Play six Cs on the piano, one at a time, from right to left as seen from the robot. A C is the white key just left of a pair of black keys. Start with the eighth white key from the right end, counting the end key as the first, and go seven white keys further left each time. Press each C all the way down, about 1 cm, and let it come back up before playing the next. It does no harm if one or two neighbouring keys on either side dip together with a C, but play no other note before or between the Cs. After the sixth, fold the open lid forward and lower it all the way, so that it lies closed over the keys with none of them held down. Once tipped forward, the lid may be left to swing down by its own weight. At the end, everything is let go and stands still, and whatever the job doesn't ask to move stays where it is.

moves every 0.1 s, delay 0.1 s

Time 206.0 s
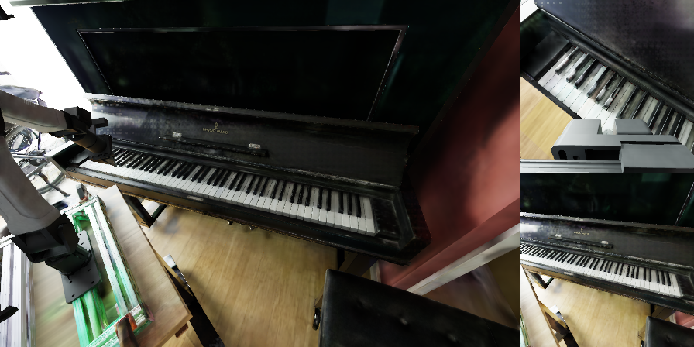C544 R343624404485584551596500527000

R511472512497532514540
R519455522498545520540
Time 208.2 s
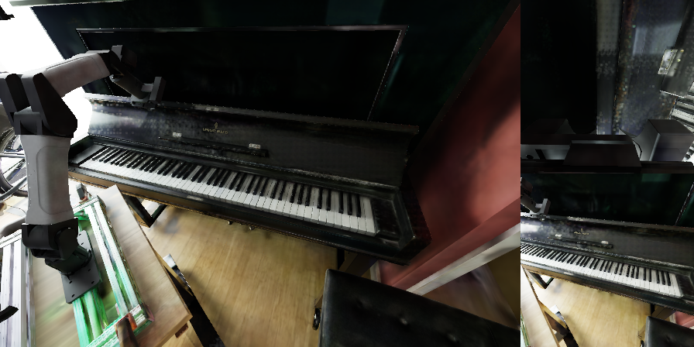C544 R382583450517580558478560423049

R508509506499504500500
R508509506499504500500
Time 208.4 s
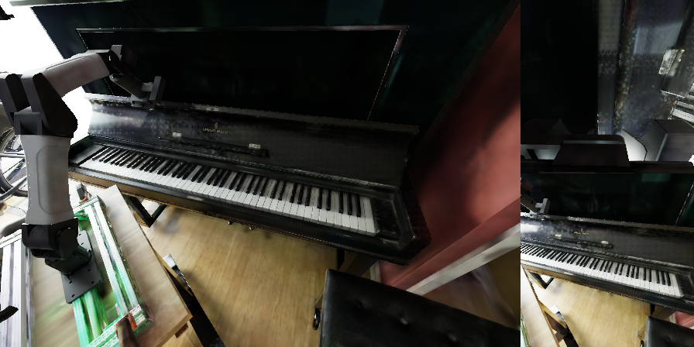C544 R382582450517580558478560423052

R507508505499504500500
R506508502
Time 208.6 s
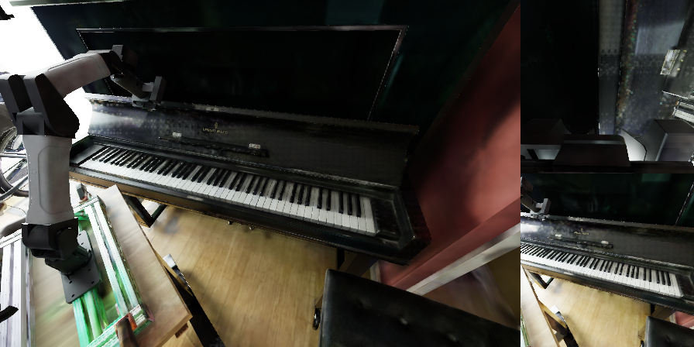C544 R383583451518580558476560424052

R503505501499501500460
R501501500500500500460
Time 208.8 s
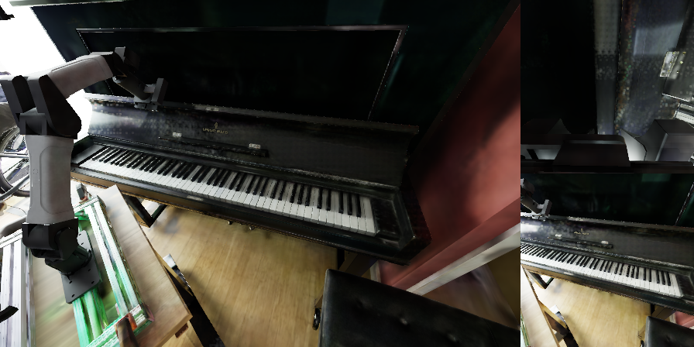C544 R384584451519580556475560424045

R499500500500500500462
R499501499500499500473
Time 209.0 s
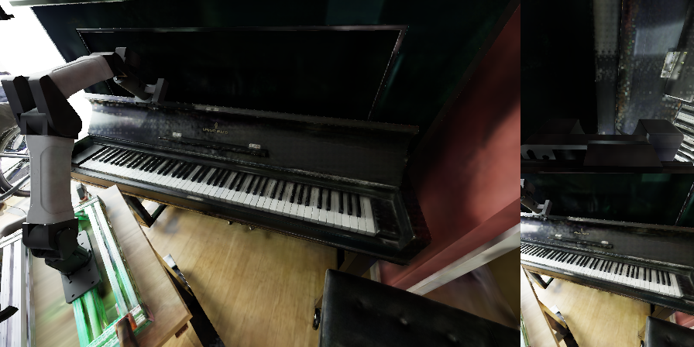C544 R384584452519580557474560424029

R499501499500499500473
R499501499500499500473
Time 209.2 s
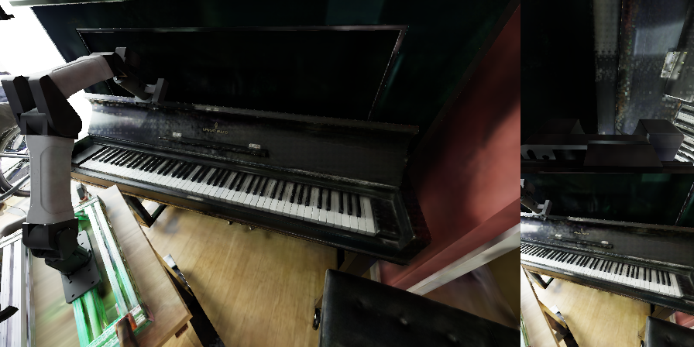C544 R384584452519580557474560424029

R498498495502499499490
R497495492505499498490
R495490485510499497490
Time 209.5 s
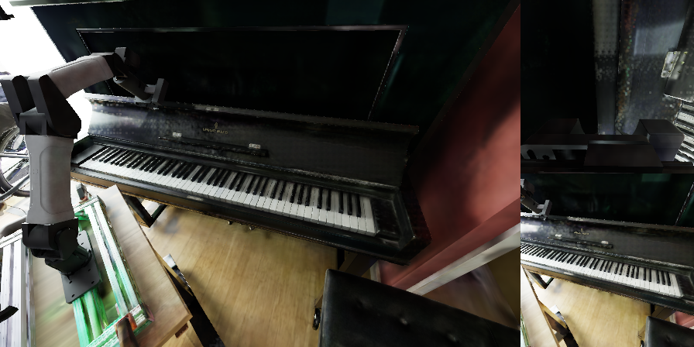C544 R384584452519580557474560424028

R492486479512499496490
R490481468514500494490
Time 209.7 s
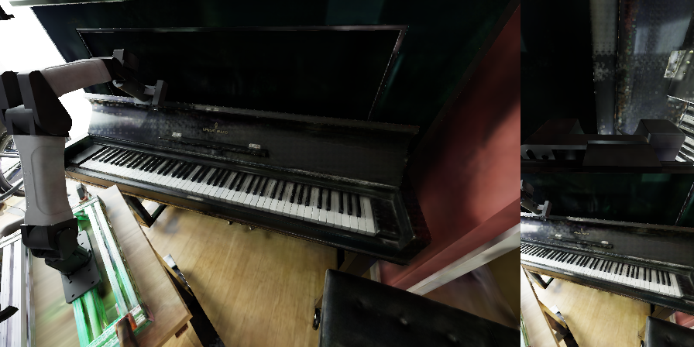C544 R384584451520574564475567430030

R489478458515501493490
R487478448516502493490
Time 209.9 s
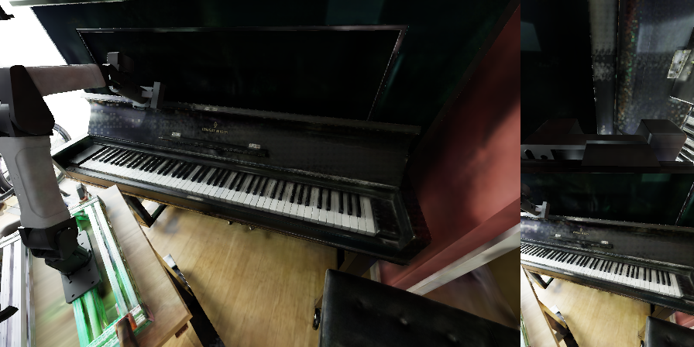C544 R383581449522567571478574437030

R484479441516501493490
R483483436513501494490
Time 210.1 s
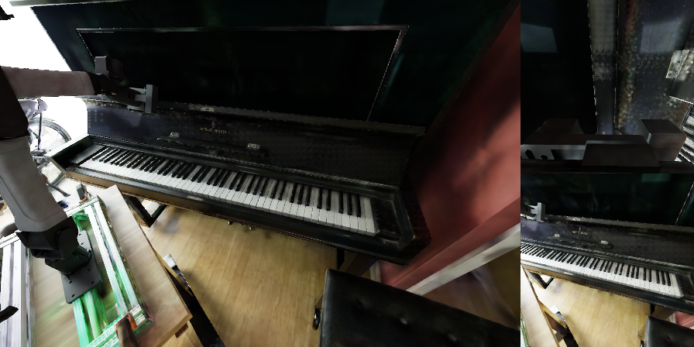C544 R382578443525557578481582446030

R482490435510501495490
R484498439507501496474
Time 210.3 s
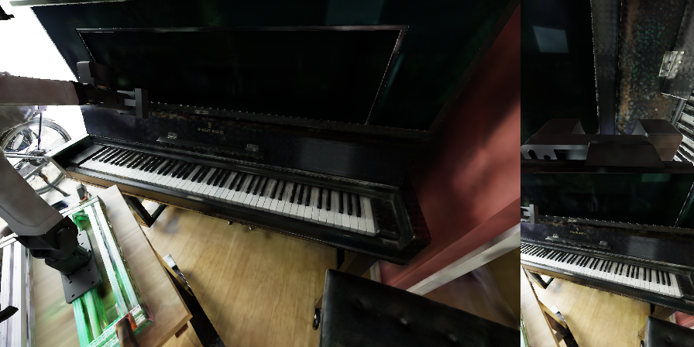C544 R379575434526549583483587454027

R485504442505501497475
R486509447502501498485
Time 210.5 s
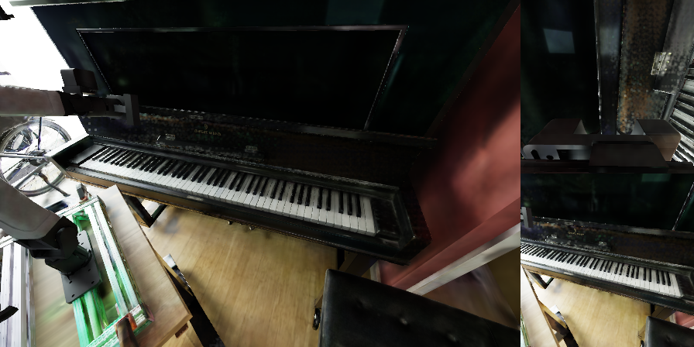C544 R376574425528543586485590459024

R487513450499501499486
R488515453496500500493
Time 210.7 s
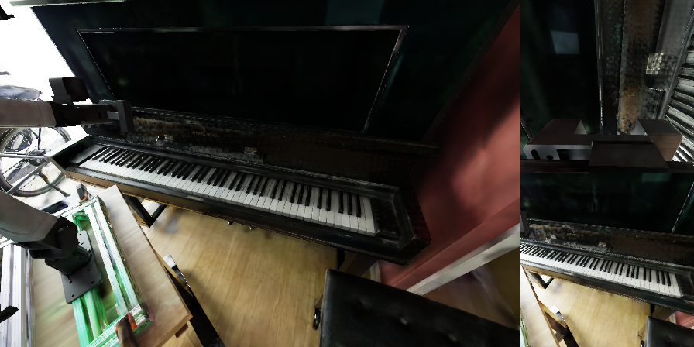C544 R374575419529539587486592463025

R489517456494500500492
R491517462493500501500
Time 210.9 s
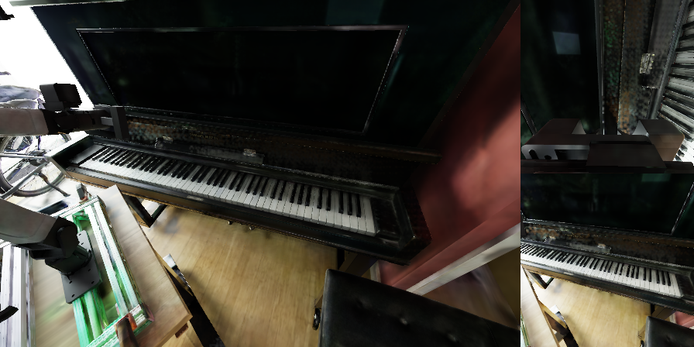C544 R372576414529539587486592464027

R492518466491500501508
R493516471491500501514
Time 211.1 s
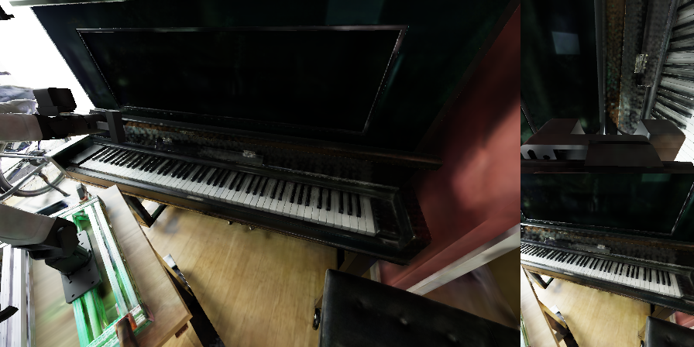C544 R371578410529540587486592463028

R495515474492500501500
R496510480493500501500
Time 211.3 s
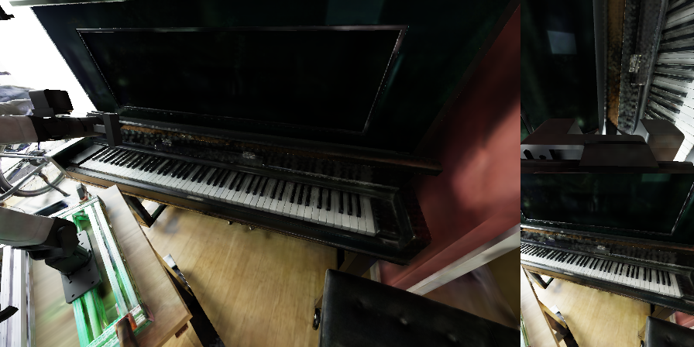C544 R370579406528544585486590459038

R497504486495500501491
R497485490499501502494
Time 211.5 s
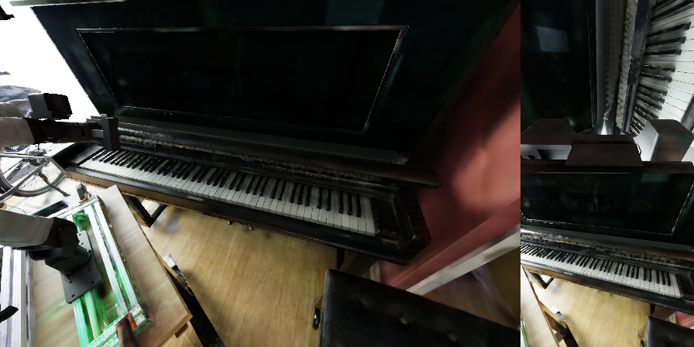C544 R368585402527551581487586450043

R500500500500500500500
R500500500
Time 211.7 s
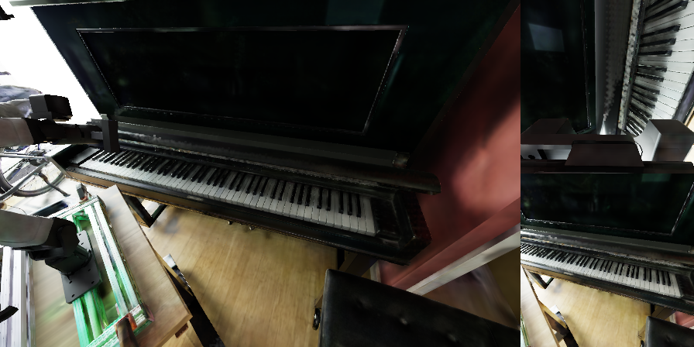C544 R368586401527553580486585448042

R500499501501500499514
hold
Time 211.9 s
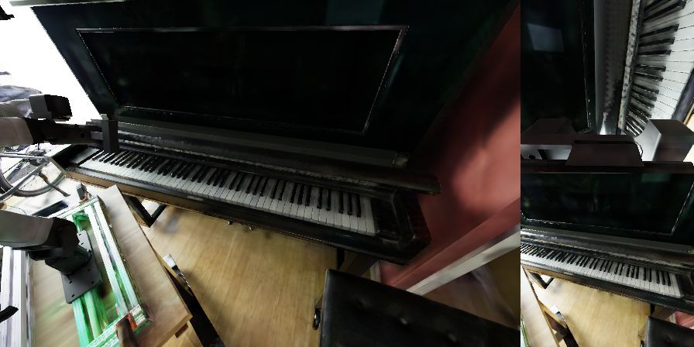C544 R368587400527554580486584448043

R500498501501500500496
R501493505504500500487
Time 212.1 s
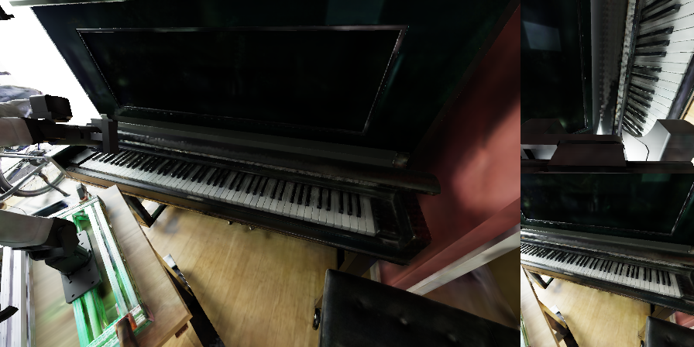C544 R368588399526556579486583446051

R501495505503501500500
R501495506503501500500
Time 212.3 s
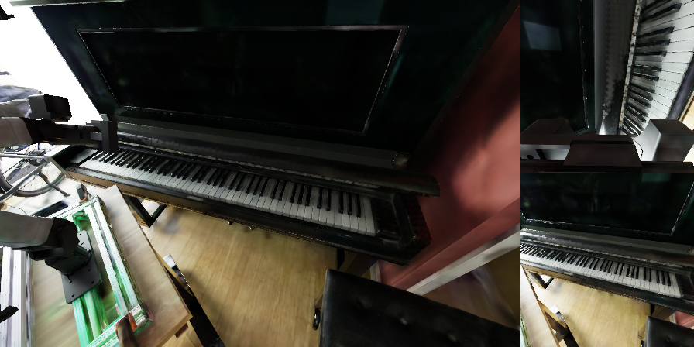C544 R368587399526556579486583446044

R501495506503501500500
R501494505503501500500
R501493503503501500500
R499490498503501500500
R498487494503501500500
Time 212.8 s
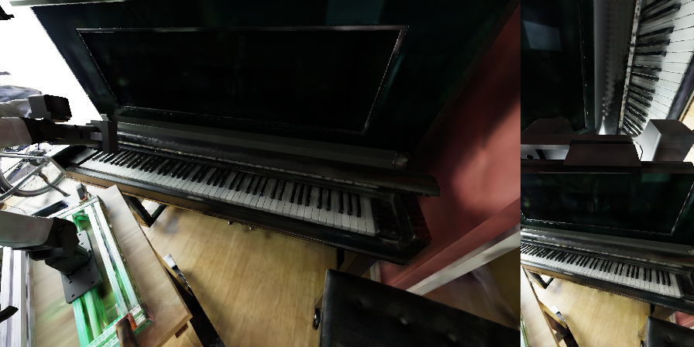C544 R368587399526556579486583446044

R495481484504501500500
R494472478506501500500
